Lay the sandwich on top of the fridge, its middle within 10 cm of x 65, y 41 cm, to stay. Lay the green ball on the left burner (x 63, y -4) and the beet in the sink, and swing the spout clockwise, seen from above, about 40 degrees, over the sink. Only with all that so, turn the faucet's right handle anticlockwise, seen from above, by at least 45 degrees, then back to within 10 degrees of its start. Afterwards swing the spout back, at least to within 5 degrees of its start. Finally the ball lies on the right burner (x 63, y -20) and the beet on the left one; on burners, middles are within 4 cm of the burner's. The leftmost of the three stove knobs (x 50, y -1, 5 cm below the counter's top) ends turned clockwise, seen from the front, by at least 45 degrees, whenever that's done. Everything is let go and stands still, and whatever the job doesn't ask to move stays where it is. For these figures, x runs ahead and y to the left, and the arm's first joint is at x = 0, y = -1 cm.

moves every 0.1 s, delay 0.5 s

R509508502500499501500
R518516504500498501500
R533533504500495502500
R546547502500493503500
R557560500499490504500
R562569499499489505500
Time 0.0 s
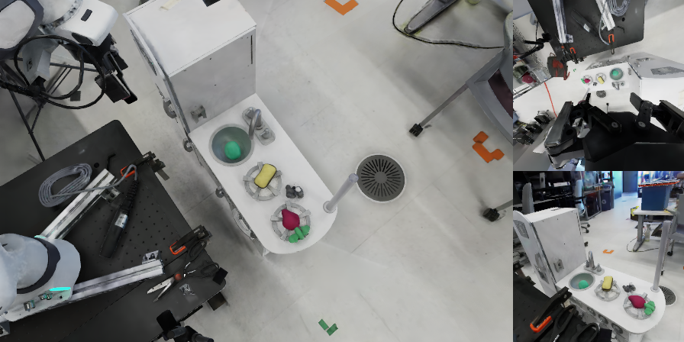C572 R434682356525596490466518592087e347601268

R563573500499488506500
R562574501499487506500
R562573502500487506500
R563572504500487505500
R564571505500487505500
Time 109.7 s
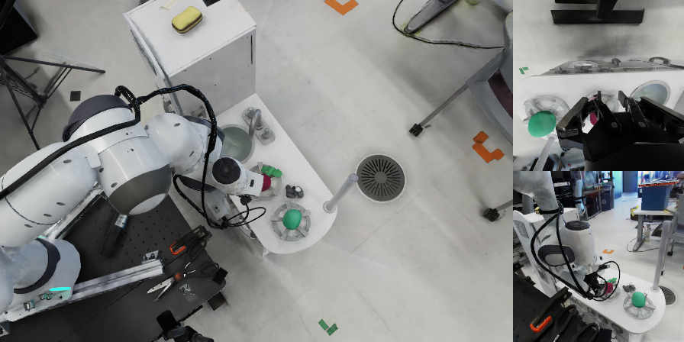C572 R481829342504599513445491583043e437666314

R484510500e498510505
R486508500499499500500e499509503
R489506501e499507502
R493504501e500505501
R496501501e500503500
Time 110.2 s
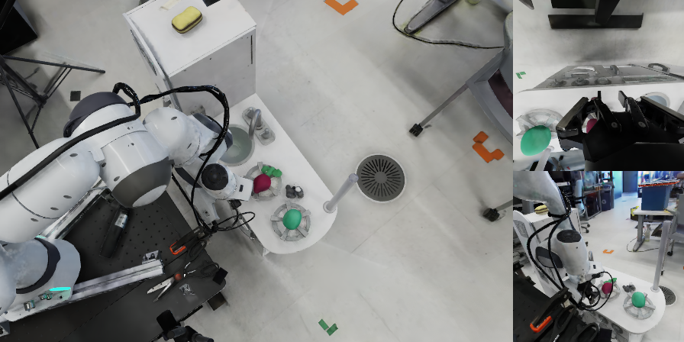C572 R472834340503599514445490583043e435671318

hold
hold
R501498500
hold
hold
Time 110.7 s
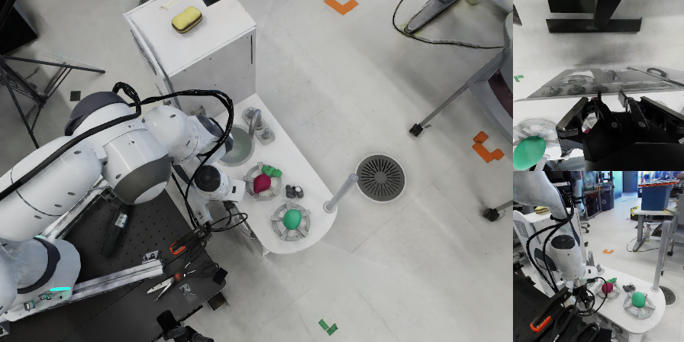C572 R468837340502599513445490583043e435673319

hold
hold
hold
hold
hold
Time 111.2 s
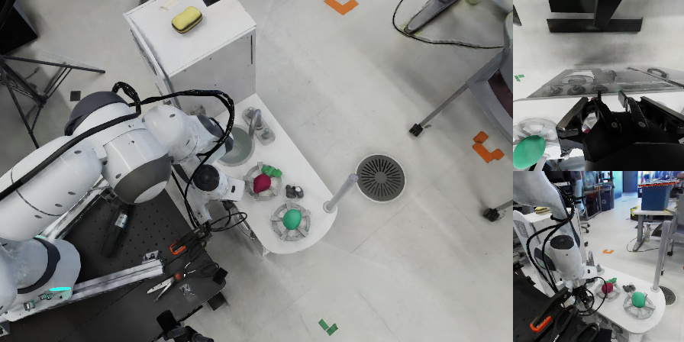C572 R468837340503599513444491582043e435673319

hold
hold
hold
hold
hold
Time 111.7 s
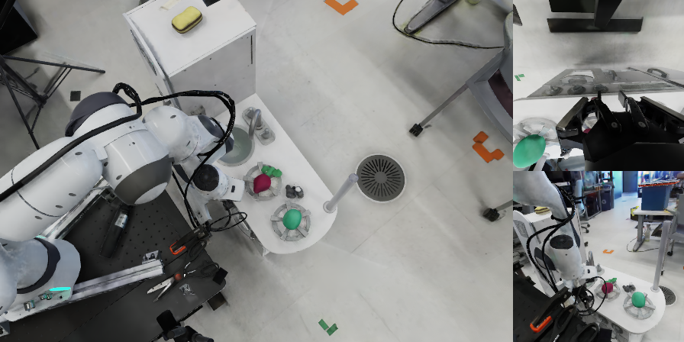C572 R468836340503599513444491583043e435674319

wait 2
R501509501
R501519502
R500528502
R499536501499500501500e495534508
R499538500e495537507
R500539501
R500533500
R500527499
R501518500
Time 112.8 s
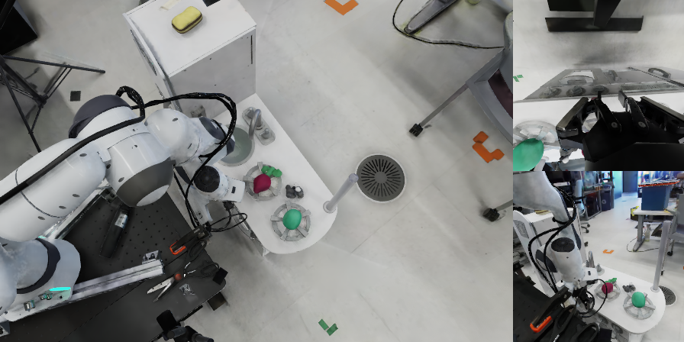C572 R468841340503599513445491583043e435678319

R503511500
R504506501
R503503501
R503502500
R502502500
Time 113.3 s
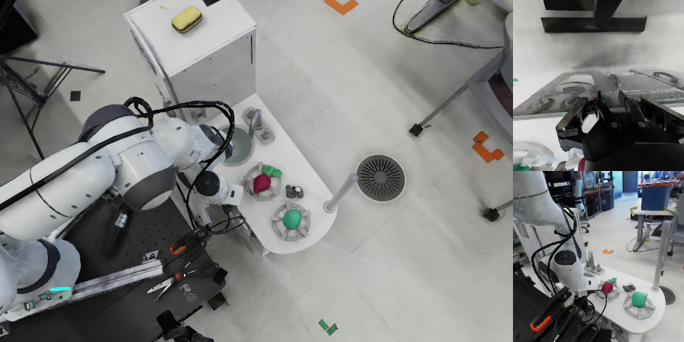C572 R466852339502599513445491583043e435687319

R501503499
R500503499
R500502499
hold
hold
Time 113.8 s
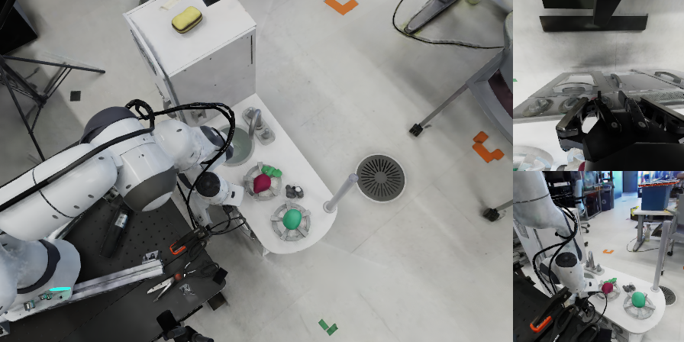C572 R467852340502599513445491583043e434689319

hold
R503500503501500499500e501502498
R507501505e500503499
R509502506
R509503506501500499500
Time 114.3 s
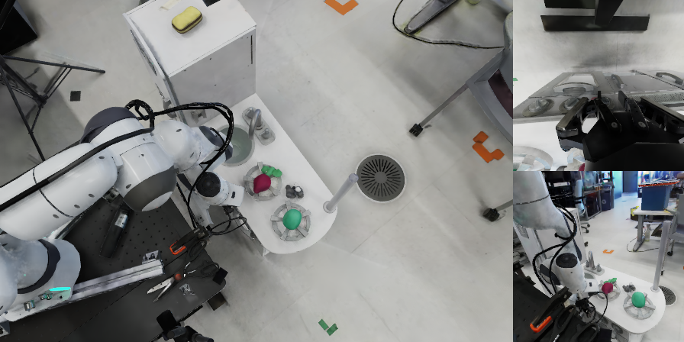C572 R467853339503599512444491583043e434689320

R505504504
R504505504
R504506504
R504506504
R503507505
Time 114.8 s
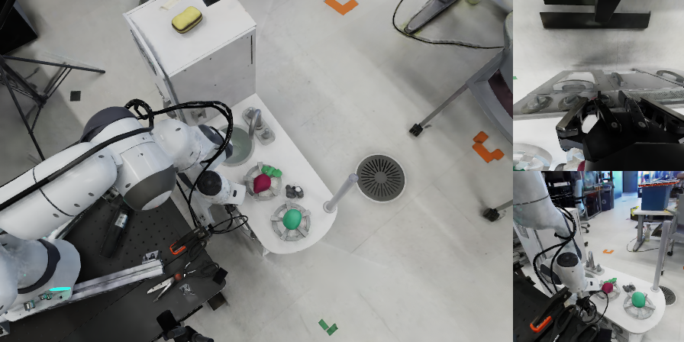C572 R469853341504599513444492583043e434690320

R502507505
R500507505
R499506505
R499504505
R499503504
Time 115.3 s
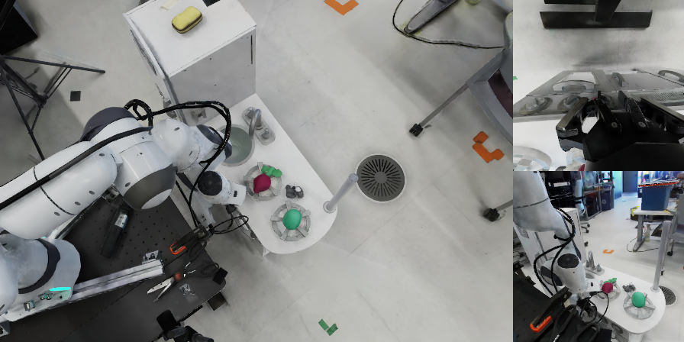C572 R469855341504599512444492583043e433692321

R499501504
R499500504
R499500504
R499500504
R500500503
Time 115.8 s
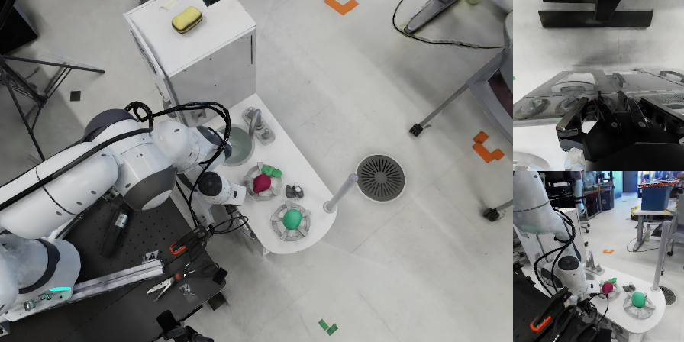C572 R469857341504599512444492583043e433693321

R500499502
R501499501
R501499501
R501499501
R501499501
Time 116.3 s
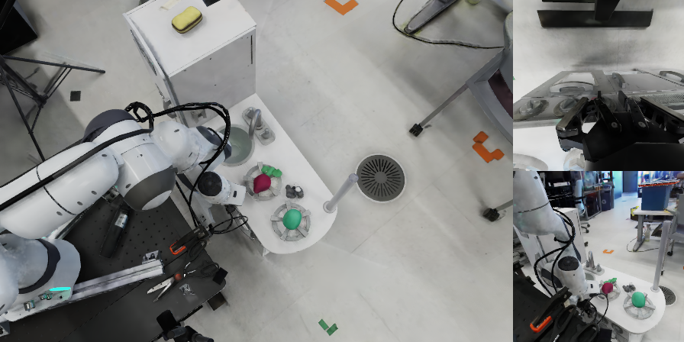C572 R468857341504599513444492583043e433694321

R501499501
R501499501
hold
hold
hold
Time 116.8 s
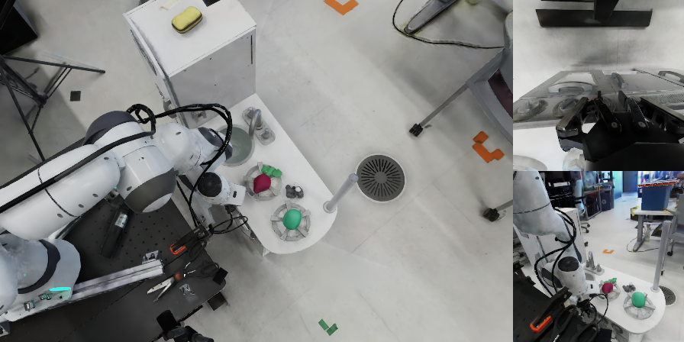C572 R468857342504599513444491583043e433694320

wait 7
R498499499
R496499497
R493500495499500501500
R490501493500500503500e501497500
R489501490500500503500
R487501487499500504500
R488498486499500504500
R488494484499500504500
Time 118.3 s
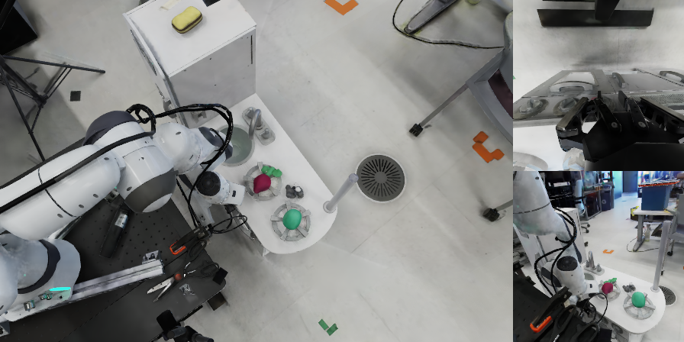C572 R468857341505599512444493583043e433694320

R488486485499500504500
R488478485499500504500
R488470487499500504500
R488465488499500504500
R487459489500500504500
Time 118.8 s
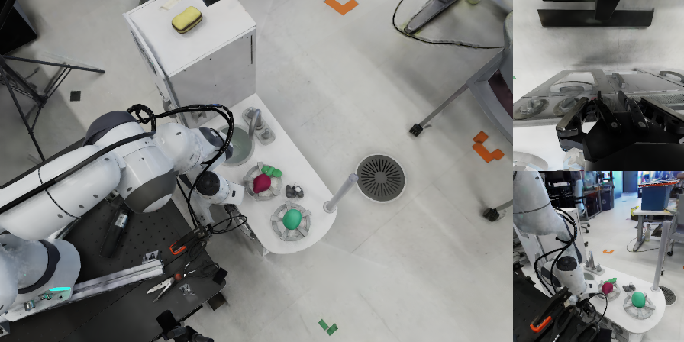C572 R468857341505599512444493583043e433693320

R485456490500500504500e507452493
R486454491500500503500
R487453491500500503500
R494450494501500502525
R500448497501500501525
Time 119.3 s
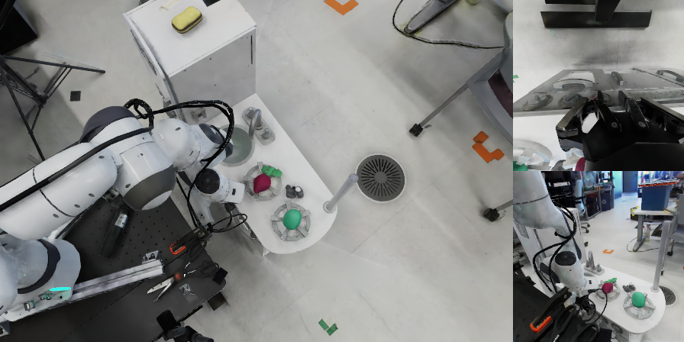C572 R469848342505599512444493582043e434685320

R501450498502501501537
R501455499502501501527
R497466497501501502522
R495475495501501503513
R490486491500500504500
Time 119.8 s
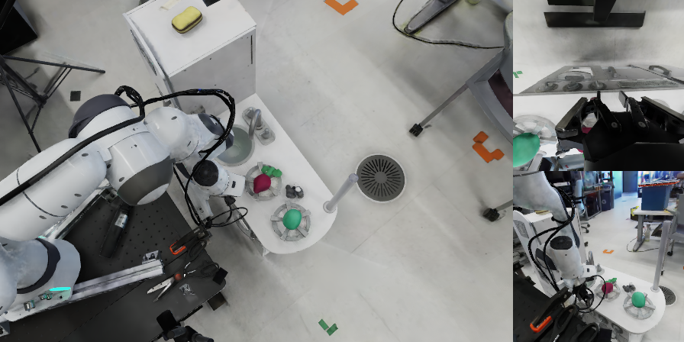C572 R472833345507599514443493582059e434673320

R487493487499500504500
R486498485498500504500
R486499484498500504500
R487499484499500504500
R488499485499501504500
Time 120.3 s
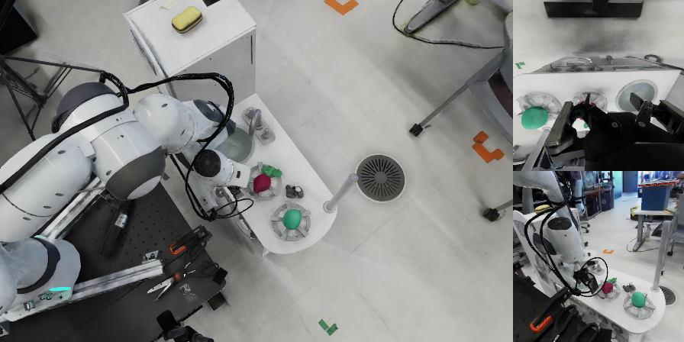C572 R476823349510598517444492582086e433664319

R489498487499501504500
R491498490
R493498494
R496499499
R498500501
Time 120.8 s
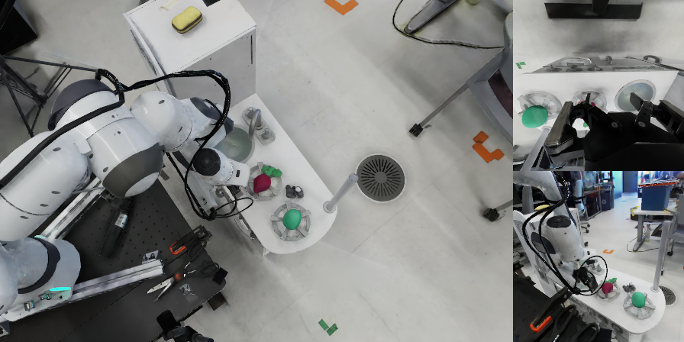C572 R475822348509598516444492582086e432662320

R501501502
R502502501
R502502500
R502502500
R502502500
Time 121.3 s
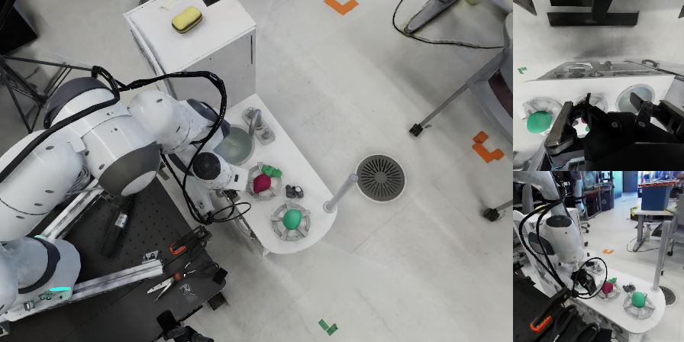C572 R472821345506599515445491583086e432660319

R502502501
R502502501
R502502501
R502502501
R501502501
R501502501
R501502501
R501502501
R501502501
R500502500
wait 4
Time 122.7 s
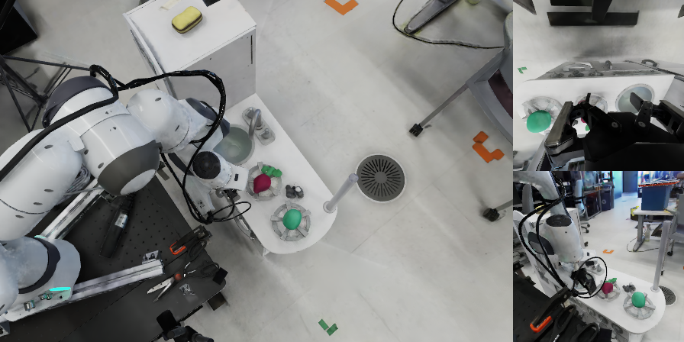C572 R473821346507599515444491583086e432660320

hold
hold
hold
hold
hold
